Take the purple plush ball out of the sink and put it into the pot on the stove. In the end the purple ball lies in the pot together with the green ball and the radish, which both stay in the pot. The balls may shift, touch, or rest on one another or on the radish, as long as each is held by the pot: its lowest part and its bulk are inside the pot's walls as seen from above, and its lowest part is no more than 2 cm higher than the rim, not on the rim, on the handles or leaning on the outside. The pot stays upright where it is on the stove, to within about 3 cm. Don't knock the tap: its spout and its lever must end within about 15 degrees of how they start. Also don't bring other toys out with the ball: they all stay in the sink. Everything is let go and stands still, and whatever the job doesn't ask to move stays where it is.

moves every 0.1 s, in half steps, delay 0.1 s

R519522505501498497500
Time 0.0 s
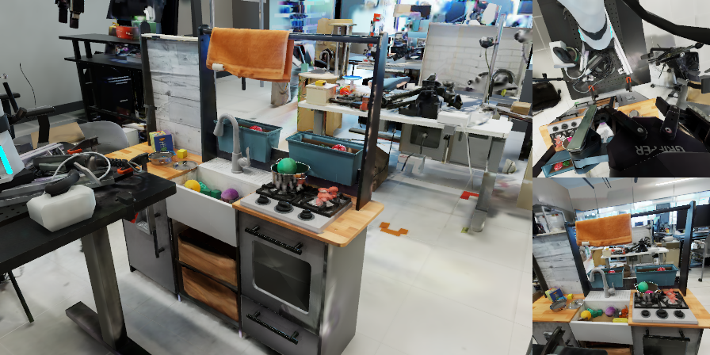C524 R367522554478597495436489576089e315443459

R539544512502496495500
R557564516503496494500
R569576516502494492500
R575580515504494491500
R578578516504492491500
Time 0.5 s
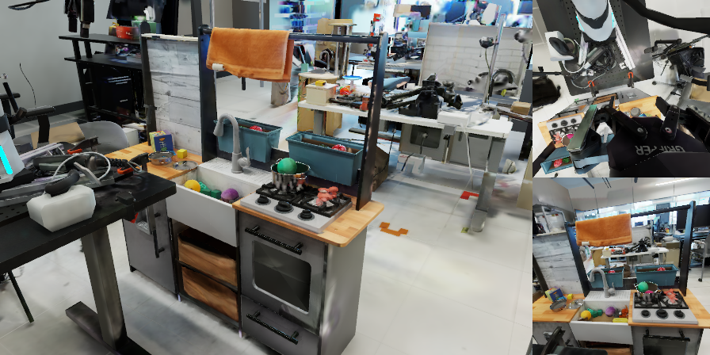C524 R373530556481598497435490575089e317441462

R561560509503494494500
R561558509503492494500
R564562512502492492500
R571570515503492489500
R559558510502494492500
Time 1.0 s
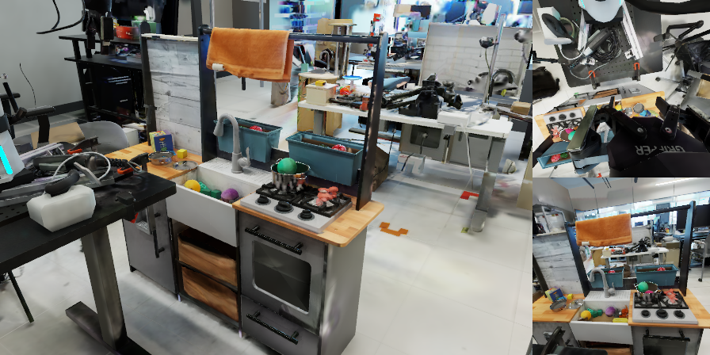C524 R384542560485599499432491573089e323438470

R561560509502494492500
R566562511502492492500
R572570514504492491500
R561558509502492492500
R561562509502492492500
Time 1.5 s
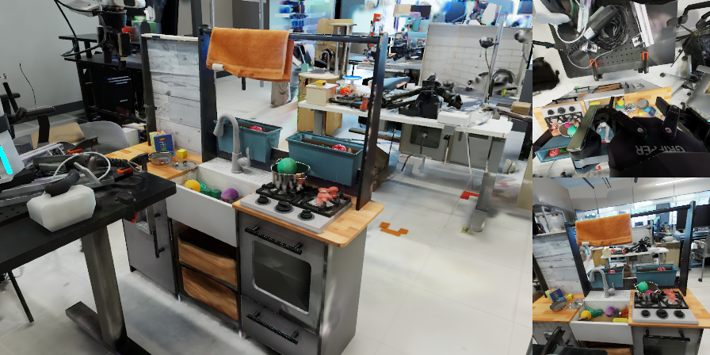C524 R394553563490599501430492571089e331436479

R564564512502492492500
R572568514504492491500
R561556511502494492500
R564560512502494492500
R569560516502492492500
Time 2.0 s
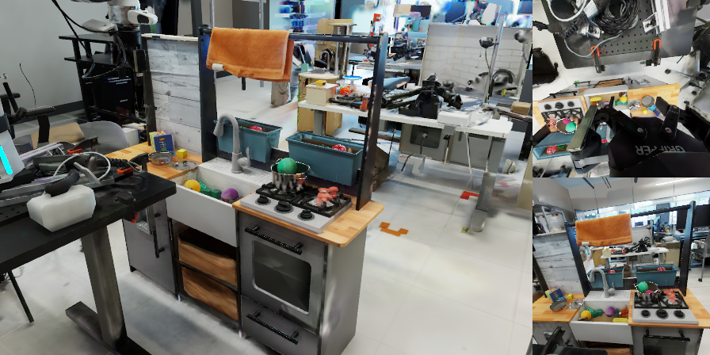C524 R403564565494600503428494569089e339436488

R578566520504492491500
R566554515502492492500
R569560516501492493500
R571562520502492492500
R579568522503492489500
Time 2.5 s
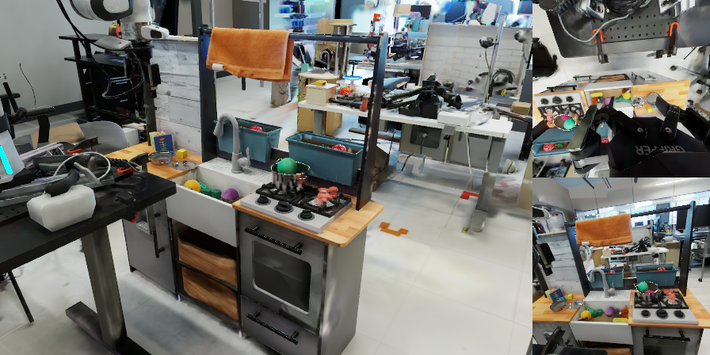C524 R412575567498600505426495567089e348438498

R567556517502492492500
R567560517502492492500
R571562520502492492500
R577568523504492491500
R565558518502494492500
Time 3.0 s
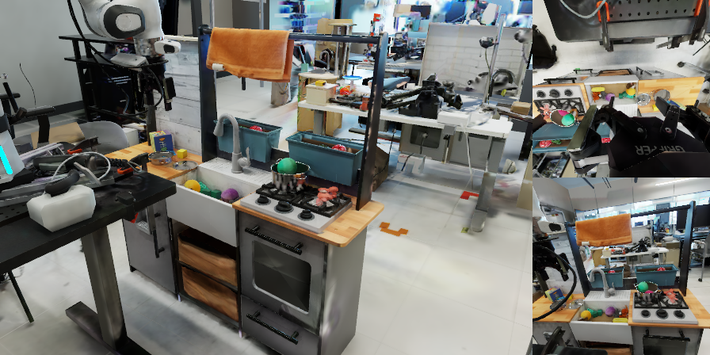C524 R422586570503600507424498564089e358442507

R566562520502494492500
R569566521504494491500
R576570524506492490500
R564558519505494493500
R563564522505494493500
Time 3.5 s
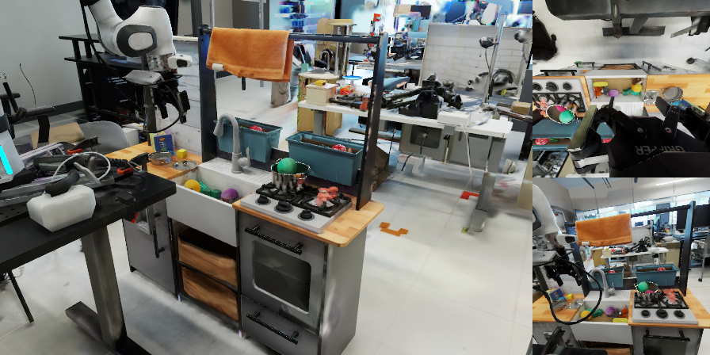C524 R433597573508599508422501562089e368449516

R563566526505494493500
R568572530507492492500
R556560526506494494500
R559566526506494494500
R561568527507494492500
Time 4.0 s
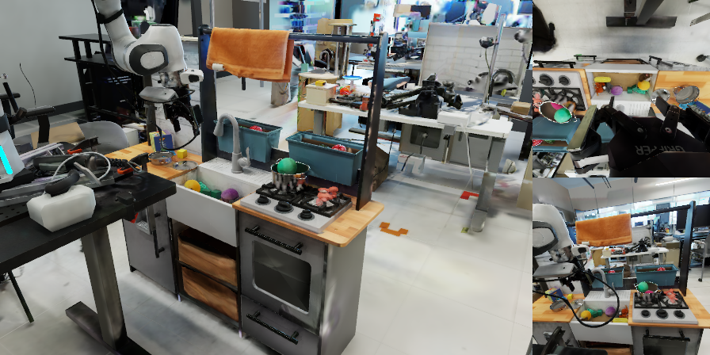C524 R442609575511599510420503560089e378458523

R567576529507494492500
R556564526505494493500
R556568526507494492500
R558570529507494492500
R561578530507492489500
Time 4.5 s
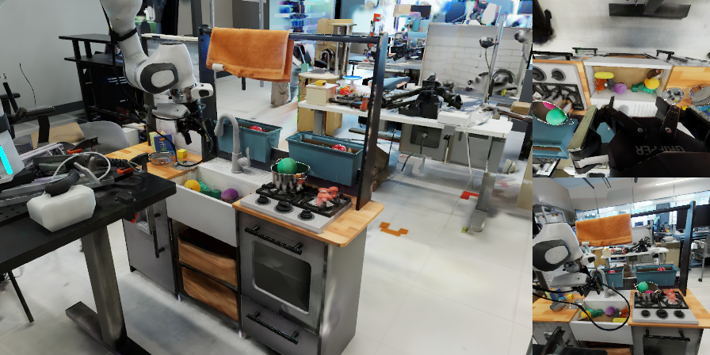C524 R450620578515598512419505558089e386469528

R553564525507494492500
R552570526507492492500
R553574528507492492500
R555578528506492490500
R549568525506492490500
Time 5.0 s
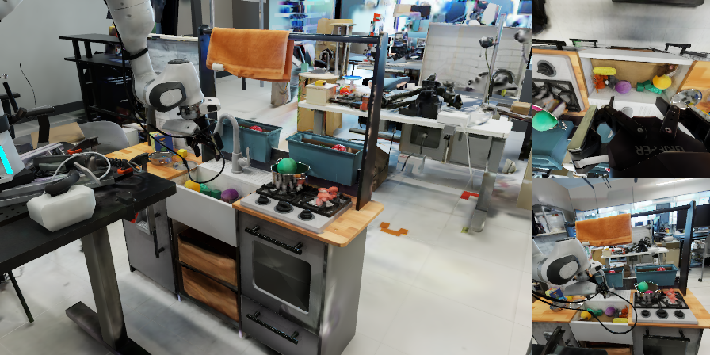C524 R457633582518597515418507557089e393482531

R543564524506492490500
R538556522505492493500
R534548520505494493500
R531540519505494493500
R529532518505494493500
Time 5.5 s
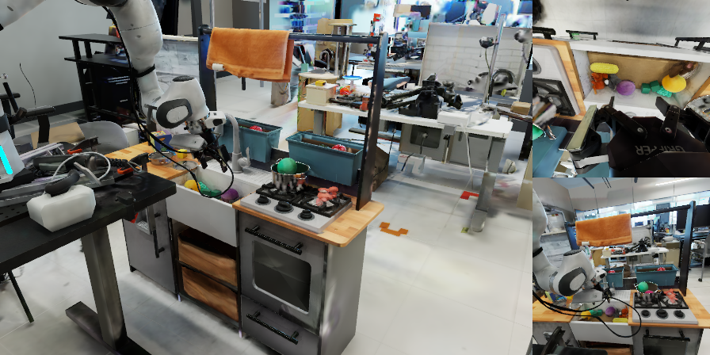C524 R462644584521596517417509555089e397493534

R525526516504494495500
R521522513504494495500
R520520511504494495500
R520518511504494495500
R519518512504496495500
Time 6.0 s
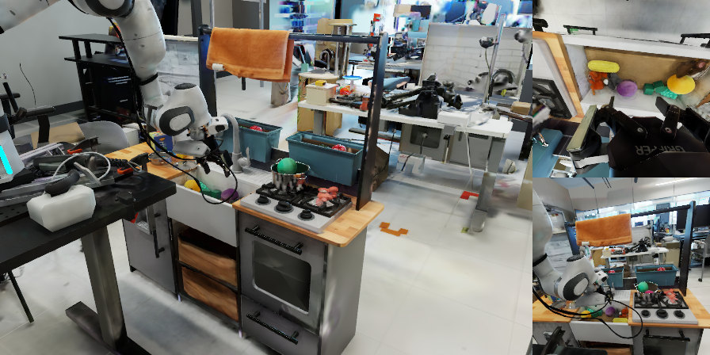C524 R464649585523596518416510554089e399499535

R518514511504496495500
R515508510502496496500
R513502506502496496500
R511500507502496496500
R510498506502496496500
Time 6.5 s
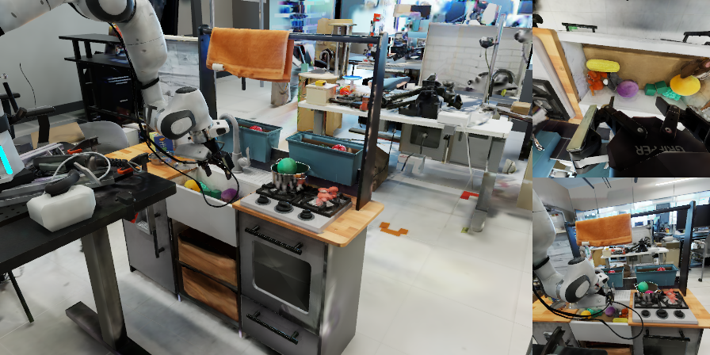C524 R465651586523595519416510554089e399502535

R510498506502496496500
R508498502
R505500502
hold
hold
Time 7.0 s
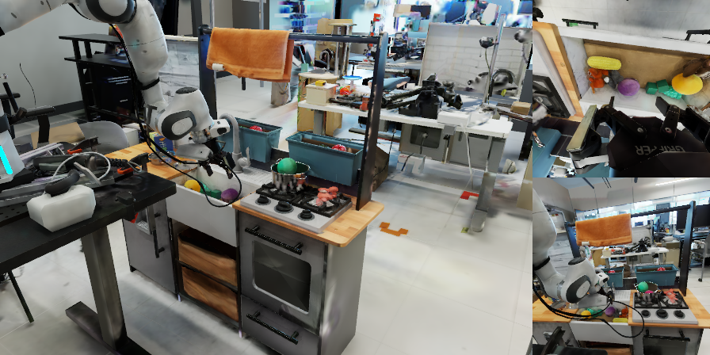C524 R466651587525595520416511553089e400503534

hold
hold
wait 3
R508528502
R519556505
R525574507
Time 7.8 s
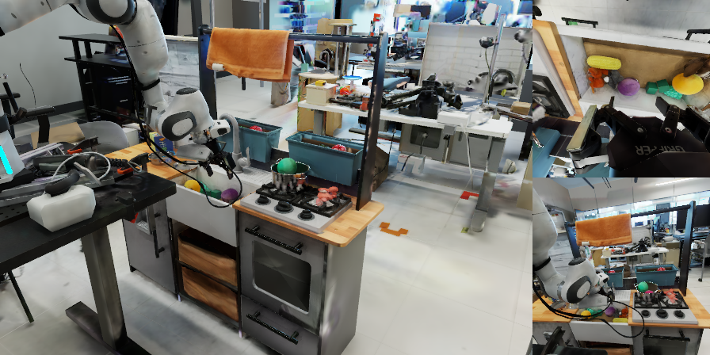C524 R467652587525595520416511553089e400505534

R526586508
R527584510
R524574514
R522562515
R521550516
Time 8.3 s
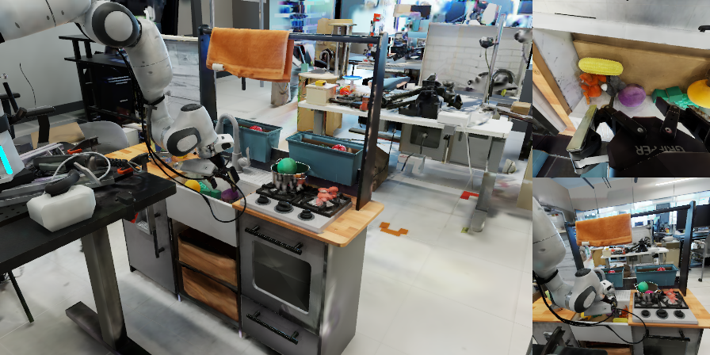C524 R470665588525595521416511553089e401518534

R516532512
R513526511
R509524508
R508524507
R506524506
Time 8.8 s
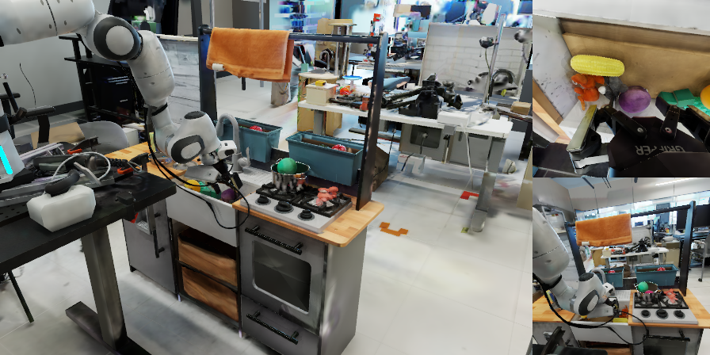C524 R472671589526594521416511553089e401525534

R506524506
R506524506
R505518504
R502514503
R499510503
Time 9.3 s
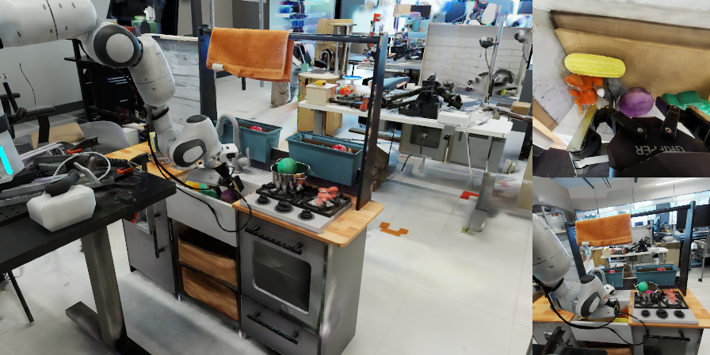C524 R473674590526594521416511553089e401530534

R498508501
R497506499
R495506498
R496506498
R496504498
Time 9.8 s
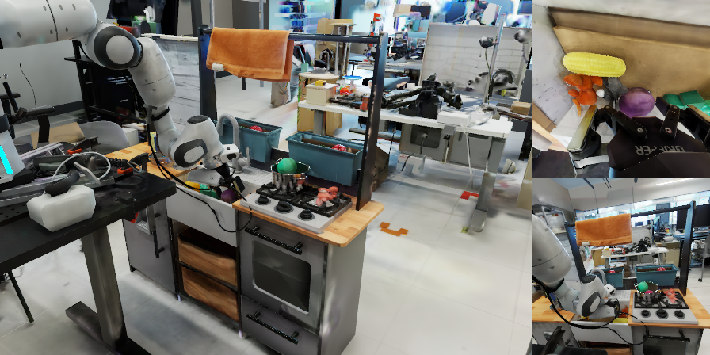C524 R474675591525594521416511553089e401530534

R497504499
R497504499
R497502499
hold
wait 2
R497502499500500500460
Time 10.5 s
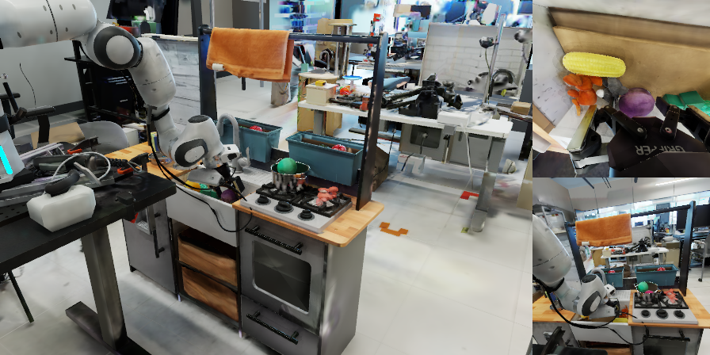C524 R474675591525595520416511553089e401531534

R497502499500500500460
R497502499500500500460
R500500500500500500460
R501496502500500500460
R501496502500500500460
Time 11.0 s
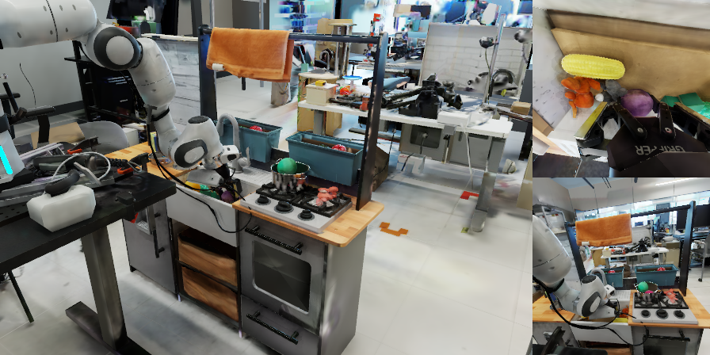C524 R473676590524595520416511553064e401531534

R501496502500500500460
R501496502500500500460
R501496502
R501496502
R501496502
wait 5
R496470493
R489440485
R484396472
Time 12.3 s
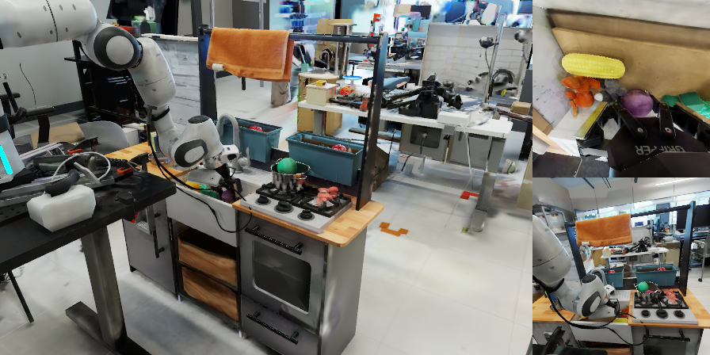C524 R473675590524595520416511553064e401529534

R480358461
R489336444499494498490
R487372445497494499490
R491372436495488498490
R504374431494480497490
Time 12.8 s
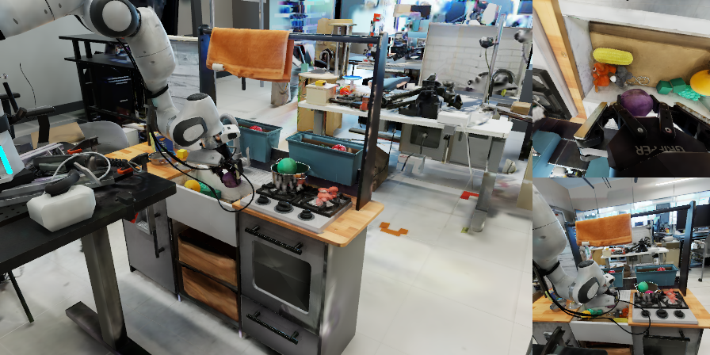C524 R475654587526595520415512551064e403509532

R522366425491472496490
R540358420491468496490
R548356418489468497490
R558364416491466496490
R564374418490466494490
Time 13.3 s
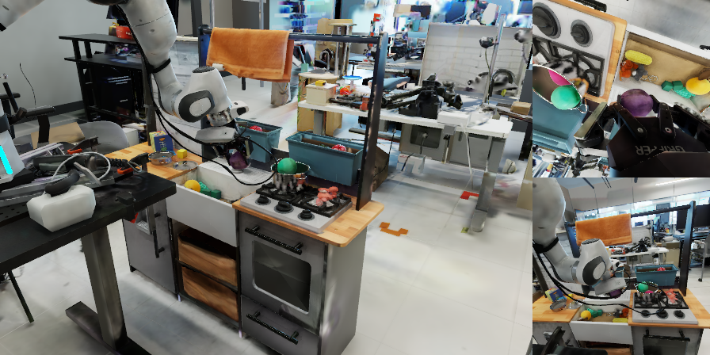C524 R485631575527595519408519535064e404490521

R564404427491470496490
R561430438492474498490
R561450449494476497490
R548468468496480498490
R557480470498482497490
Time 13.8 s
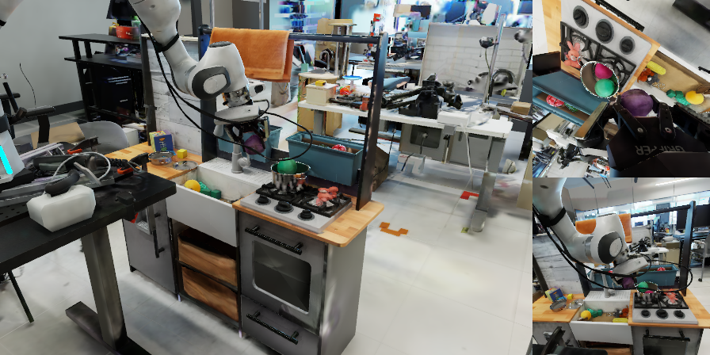C524 R498614562526595517404523518064e406481507

R567486469497482495490
R581488465497480495490
R574496472497484495490
R579506473497484495490
R585516475497482495490
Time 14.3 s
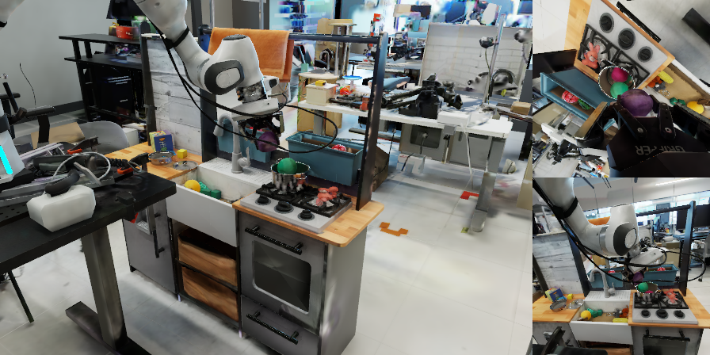C524 R509610555526595517403525506064e409483501

R595520473497480495490
R582520479500484496490
R574540488502488495490
R561556498502492496490
R552564507502494496490
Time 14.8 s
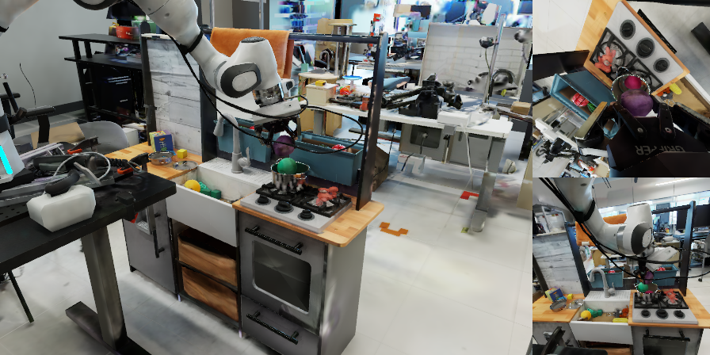C524 R521612550526595516404527496064e413492498

R547562510
R543554508
R537544509
R529536511
R523530512
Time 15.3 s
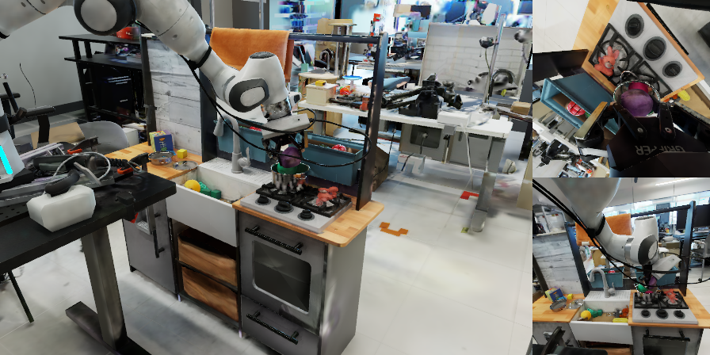C524 R526621550526595517404527494064e416503498

R519526512
R516526512
R515526510
R514524508
R513520506
